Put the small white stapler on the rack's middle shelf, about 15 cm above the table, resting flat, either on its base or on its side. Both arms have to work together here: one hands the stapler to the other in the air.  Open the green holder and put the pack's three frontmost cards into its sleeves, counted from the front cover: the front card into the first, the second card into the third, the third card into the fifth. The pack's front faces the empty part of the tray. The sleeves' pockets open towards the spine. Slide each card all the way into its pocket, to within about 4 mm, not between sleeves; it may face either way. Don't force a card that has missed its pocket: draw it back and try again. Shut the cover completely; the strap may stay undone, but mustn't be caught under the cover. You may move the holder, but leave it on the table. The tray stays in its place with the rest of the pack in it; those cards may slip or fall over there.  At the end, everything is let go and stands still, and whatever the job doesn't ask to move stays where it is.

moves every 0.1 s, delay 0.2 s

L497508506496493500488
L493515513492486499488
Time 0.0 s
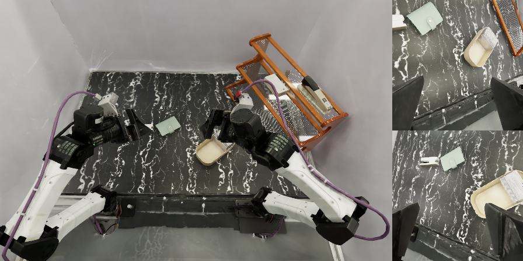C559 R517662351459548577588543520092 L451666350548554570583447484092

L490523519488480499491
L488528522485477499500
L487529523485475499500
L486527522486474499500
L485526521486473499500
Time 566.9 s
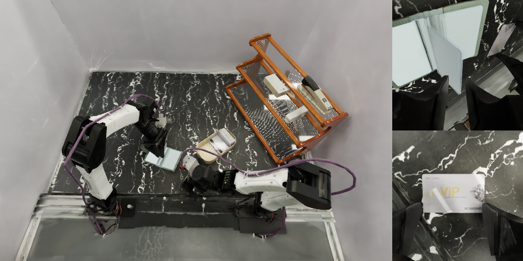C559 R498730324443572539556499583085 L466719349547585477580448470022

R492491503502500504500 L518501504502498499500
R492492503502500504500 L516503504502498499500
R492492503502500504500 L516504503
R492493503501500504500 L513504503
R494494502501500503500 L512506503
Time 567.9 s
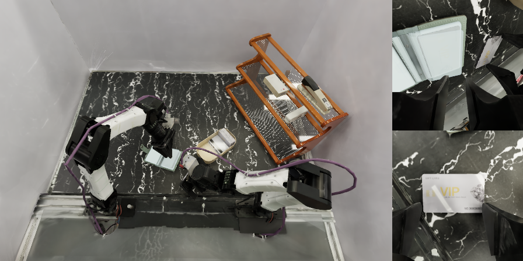C559 R496729324441570540556500583085 L473720349548585478579447470022

R498497501 L506505502
R498498501 L505505502
L504504501
L502504500
L500503499
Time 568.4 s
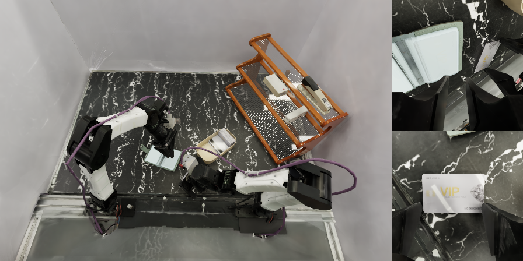C559 R496728324440570540556501583085 L475720350549585480579447470022

L499502499
L498502498
L498502498
L498502498
L498502498
L498502498
L498501498
hold
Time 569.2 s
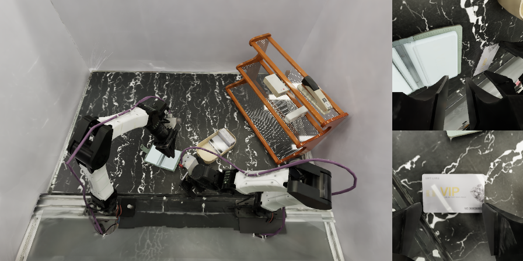C559 R496728324440570540556501583085 L475721350549585480579447470022

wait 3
R500497500 L491495506499500497500
R500494501 L483491513498500494500
R499491501 L475489520496501489500
R500490501 L470488526495501484500
R499490502499498497500 L471490528495502480500
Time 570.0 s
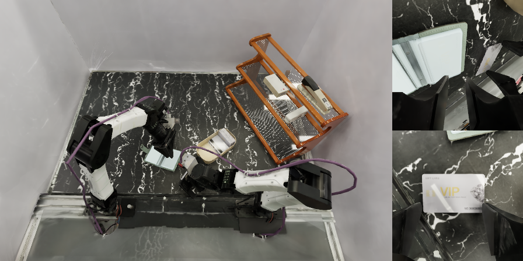C559 R494727325440569540556501583085 L471721351550584479579445473022

R499490503499496496500 L473492525495503478500
R498491507498494494500 L476495520496504479500
R498493508497492492500 L478497517497505481500
R498498513495490490500 L482499513499504484500
R498503515494488488500 L484499511500504487500
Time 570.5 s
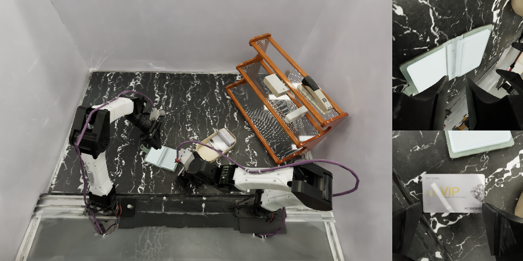C559 R491719328439568540554500584085 L458724362564572473569431479022

R499507518493487487500 L488500508501503490500
R498508518493486488500 L491500508502502492500
R495508516493486488500 L495497506502501493500
R492508514493487488500 L499494506502500494500
R487509510492489488500 L501491505501499495500
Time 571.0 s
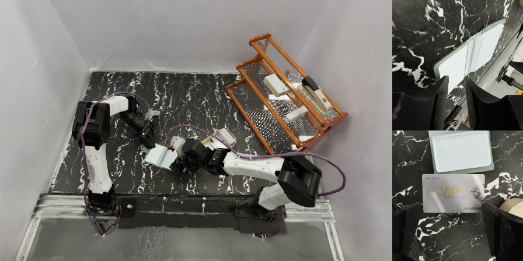C559 R487717340443575532547498588085 L452728364568567470564426478022

R484511508492492488500 L502490505501499495500
R484513506492495487500 L502490505501499495500
R486514504492497487500 L502490505501499495500
R494513499492498489500 L502491505500499496500
R497514497493498491500 L501494503500499497500
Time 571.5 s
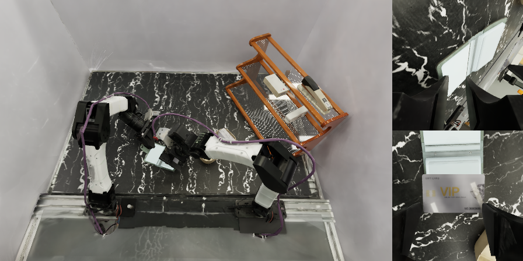C559 R477717348449582525541497591085 L452727365569566471562425477022

R499514496494498492500 L501497501
R499513495495498493500
R498514496495499494500
R499513495495499494500
R498513495495499494500
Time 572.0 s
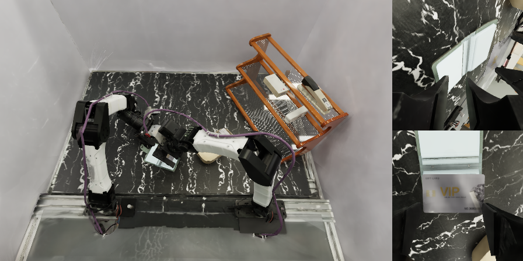C559 R474719350453585522540498591085 L453725366571564471560423477022

R500511493496498495500
R501512492496498495500
R500512492496498495500
R497512493495498495500
R497512493495499495500
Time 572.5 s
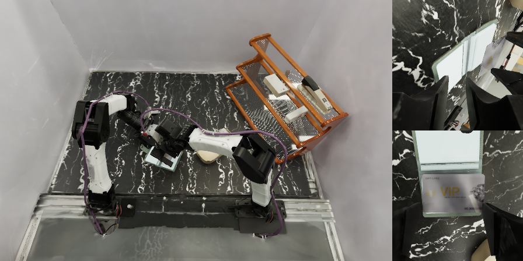C559 R471720352454586521540498592085 L453725366571564471560423478022

R501511492496499495500
R504510490496499495500
R505509490496499495500
R505508491496499496500
R505509491496499496500
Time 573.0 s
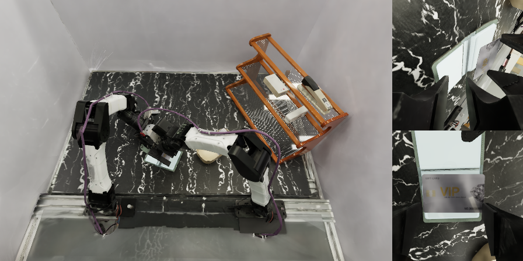C559 R469721352456587520540499592085 L453725366571564471560423478022

R505509491496499496500
R505509492497499496500
R503506493497499497500
R502503496
hold
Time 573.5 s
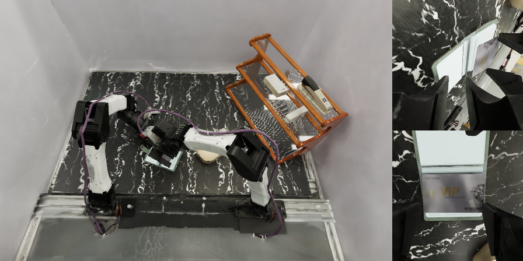C559 R471723350459589518539499592085 L453725366571564471560423478022

hold
R499498501
R499498501
R499499501
R499499500
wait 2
R498501502 L499503499
R497503503501499500500 L500506499
R495505504 L500506499
R495507504502498499500 L500507498
R495507504 L500506498
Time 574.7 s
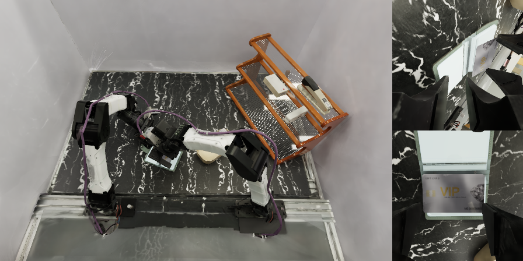C559 R470724350460590517539500592085 L453726366571564472560423477022

R495505504502498500500 L500506498
R495503504503498501500 L499505498
R495502504503498501500 L500505497
R495502504503498501500 L500504497
R495502504503499501500 L500503497
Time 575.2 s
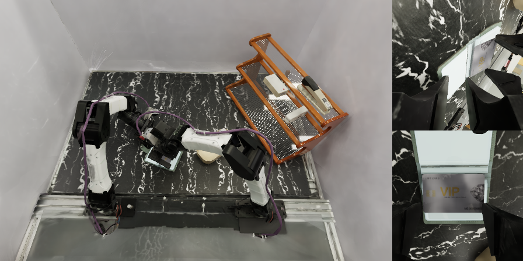C559 R470726350460590516538500592085 L453728367571564472560423477022

R495501504503499501500 L500502497
R495500504503499501500 L500502497
R495500504503499501500 L500502497
R495500504503499501500 L500501497
R496500503 L500501498
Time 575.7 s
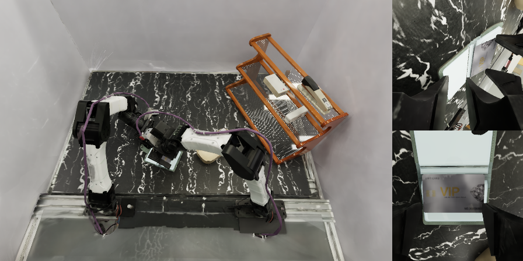C559 R470726351461590516538500592085 L453728366571564472560423477022

R496500502
R498499502
hold
hold
hold
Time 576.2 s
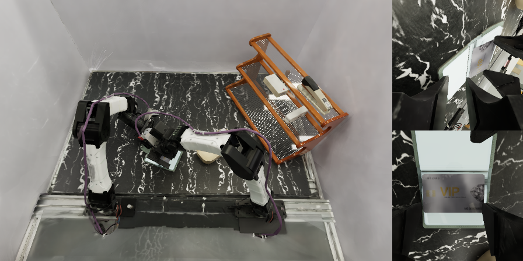C559 R469726351459590517537499593085 L453728366571564472560423478022

hold
hold
R500500500499500498500
R499501500498499496500 L499501500
R500502500498499495500
R504505497497499494500 L500502500
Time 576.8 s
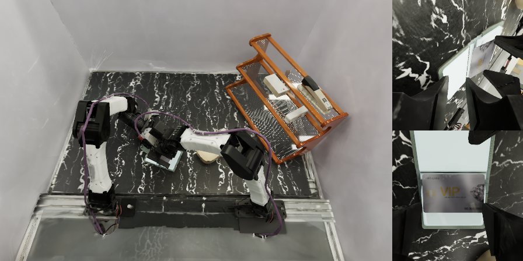C559 R467726352459589518537498593085 L453728366571564472560423478022

R509507494497500494500
R509506494497500495500
R508505495498500496500
R507504495498500497500 L499502500
R507504495498500497500
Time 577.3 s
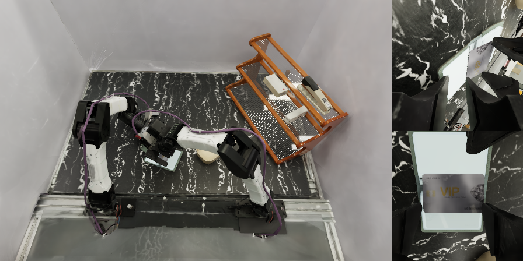C559 R467726353461590517536498593085 L453728366571564472560423478022

R507504495498500497500
R506503495498500497500
R505503496
R504502497
R502502498
hold
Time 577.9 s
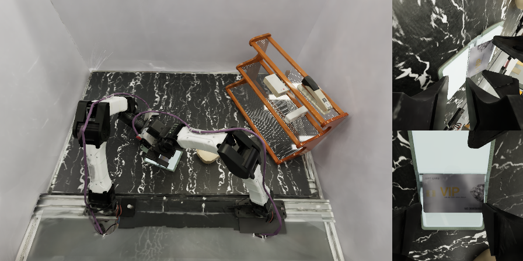C559 R468727352463592516536498593085 L453728366572564471560423478022

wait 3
R500502500
hold
R499502500
R499502500
R498502500
R497501500
R497501501
R496502501
R495501501
R494501502
R494501502
R495500502
R497500501
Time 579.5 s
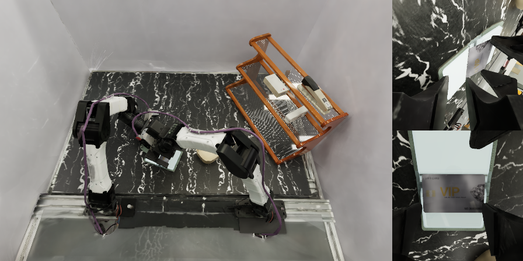C559 R467728352463592516536498593085 L453728366572564471560423478022

R498499501
R498499501
R498499501
R498499501
R498499501
R498499501
R498499501
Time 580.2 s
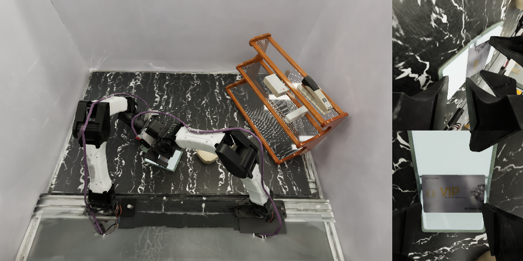C559 R467728352464592515536499593085 L453728366572564471560423478022

R498499501
R498499501
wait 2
R498499501501500502500
R498499501501500503500
R497499501502500505500
R496499501502500506500
R496498502503500507500
R499497501503500506500
R499497501503500506500
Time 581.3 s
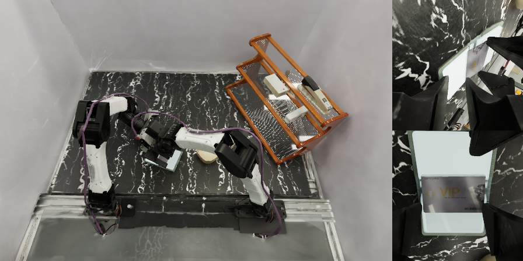C559 R466728352461591516536499593085 L453728366572564471560423478022

R498497501503499507500
R498497501503499507500
R498497502503499507500
R498497502503499506500
R499497502502499505500
